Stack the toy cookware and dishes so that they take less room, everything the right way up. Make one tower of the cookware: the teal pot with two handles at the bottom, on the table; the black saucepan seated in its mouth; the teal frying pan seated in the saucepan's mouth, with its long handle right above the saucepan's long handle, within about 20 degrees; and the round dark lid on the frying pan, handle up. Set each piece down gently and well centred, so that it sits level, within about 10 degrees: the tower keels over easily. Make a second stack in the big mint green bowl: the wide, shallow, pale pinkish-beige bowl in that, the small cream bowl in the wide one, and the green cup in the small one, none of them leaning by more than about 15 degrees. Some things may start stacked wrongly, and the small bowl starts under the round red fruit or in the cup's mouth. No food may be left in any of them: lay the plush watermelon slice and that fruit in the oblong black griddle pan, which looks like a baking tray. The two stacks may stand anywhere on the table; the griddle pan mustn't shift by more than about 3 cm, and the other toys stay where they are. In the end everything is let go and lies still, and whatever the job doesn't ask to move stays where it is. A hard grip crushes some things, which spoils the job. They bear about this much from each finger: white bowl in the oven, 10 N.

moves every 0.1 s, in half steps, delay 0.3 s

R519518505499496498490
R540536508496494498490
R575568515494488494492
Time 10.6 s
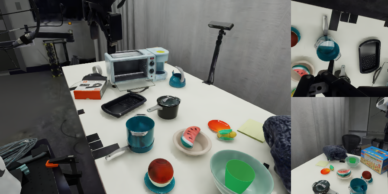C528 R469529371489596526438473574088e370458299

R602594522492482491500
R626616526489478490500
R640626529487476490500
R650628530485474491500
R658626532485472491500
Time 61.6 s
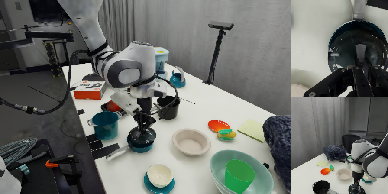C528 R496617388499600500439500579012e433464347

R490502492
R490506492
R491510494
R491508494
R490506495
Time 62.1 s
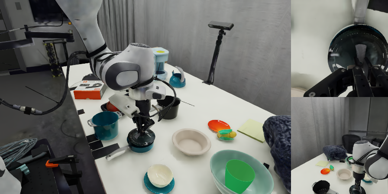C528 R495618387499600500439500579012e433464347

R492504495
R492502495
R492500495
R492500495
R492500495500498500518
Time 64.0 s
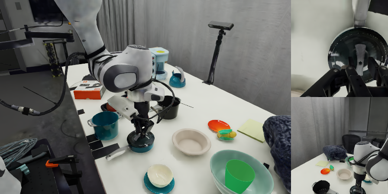C528 R494619386500600500438500579030e433464347

R500476500
R500452500
R512428528
R522412555498502501500
R544422598
R559440630496504500500
R573464653496506500500
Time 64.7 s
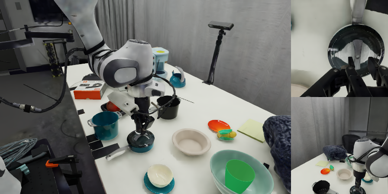C528 R495613388500600501438499579030e430463346

R581488662494506501500
R590506665494506501500
R595516667491506501500
R597520666491506501500
R597520666491506501500
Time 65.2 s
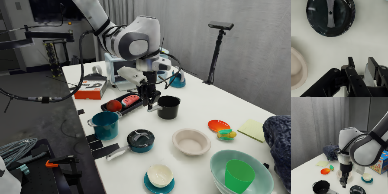C528 R503599412500600504439497579030e429464349

R589520652491506501500
R583520639492506498500
R570522610492506498500
R560524585492504498500
R544526553492504498500
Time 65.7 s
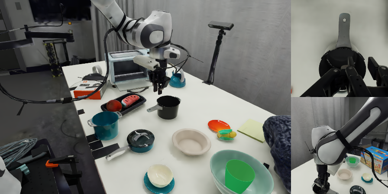C528 R515596440499600503441497581030e438477363

R532526530492504498500
R521524515492504498500
R514522508492502498500
R512520504492502498500
R511520503492502498500
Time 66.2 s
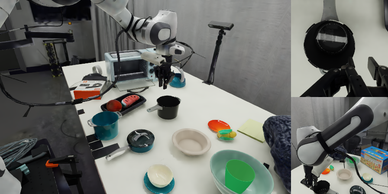C528 R522596453499600503442497581030e443489370

R510518505493502497500
R509512506
R506504506
R504498502
R503496498
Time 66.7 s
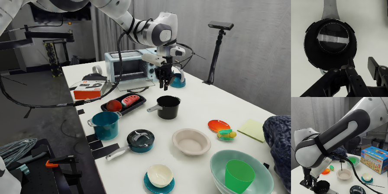C528 R523599453499600500442499582030e445492371

R501496494
R500498496
R497498495
R496498498
R496498498
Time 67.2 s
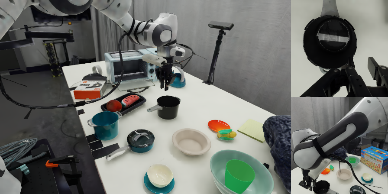C528 R524599454500600500443500582030e445494373

R496498498
R496498498
R496498498
R487516490
R477532481
R473546479
R475552482
R483552487
R490552495
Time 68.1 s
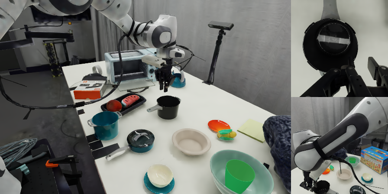C528 R523602452499600498442501582030e445494373

R497548499505500497500
R502550503505500497500
R504538507505500497500
R505526509505500497500
R505514509505500497500
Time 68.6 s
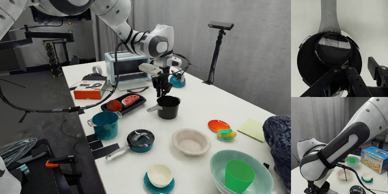C528 R519611450499600497442501582030e445494373

R506508510505502497500
R504506507
R500506504
R499504503
R498502501
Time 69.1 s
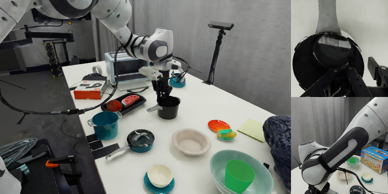C528 R520614450500600499442501582030e445495374

hold
hold
hold
hold
hold
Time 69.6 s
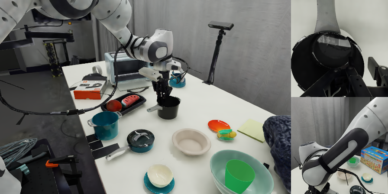C528 R520615450500600499443501582030e445496374

R500500500500498500470
R500500500500498500470
R500500500500498500474
R500500500500498500483
R500500500500498500493
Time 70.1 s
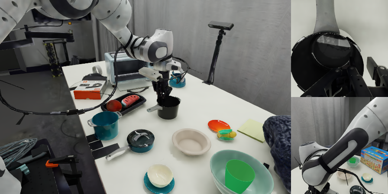C528 R520615450500600500443500582021e445496374

hold
hold
hold
hold
hold
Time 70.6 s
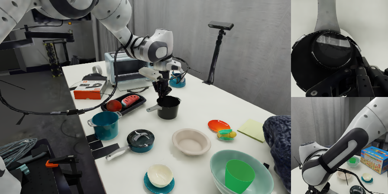C528 R520614451500600500443500582004e445496374

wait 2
R496478498500500500496
R494454499500502500496
R471422487498506501496
R447394471498510504496
R405384448496512505496
R373384428494516506496
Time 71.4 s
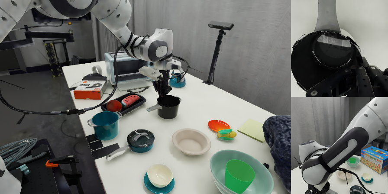C528 R520613451501600500442500582004e444494373

R347398411493518504496
R333412400493518504496
R332422394492518502496
R336428394494518499496
R342438395496518498496
